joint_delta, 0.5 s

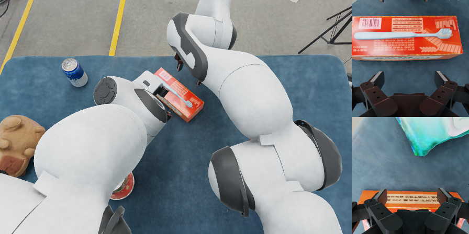R joints 15 61 -7 -56 20 107 0, 719 -51 60, -19 18 -96, -65 -76 -2, 85. L joints -36 28 15 -123 -74 163 44, 589 55 65, 32 -31 -90, -68 -73 1, 85. Camera 216 -6 859, 39 0 -92, 2 -100 1

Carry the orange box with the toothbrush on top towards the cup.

R504515494529503478517501 L506519494518480510505500
